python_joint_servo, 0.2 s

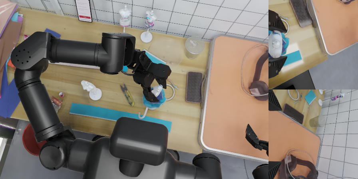R joints 26 -20 -76 -153 -1 74 95, 265 -454 263, 75 31 -59, 36 -93 -3, 108. L joints 70 144 84 -121 70 49 -41, 306 -53 238, -17 -47 -86, -94 33 1, 57. Camera 17 -6 1281, 26 5 -96, 20 -98 0
right.servo_j([0.453, -0.357, -1.319, -2.664, -0.010, 1.299, 1.653])
right.gripper.move(0.108)
left.servo_j([1.223, 2.507, 1.468, -2.104, 1.216, 0.856, -0.718])
left.gripper.move(0.057)

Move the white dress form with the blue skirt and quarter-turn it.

left.servo_j([1.223, 2.432, 1.525, -2.175, 1.444, 0.992, -0.457])
left.gripper.move(0.017)
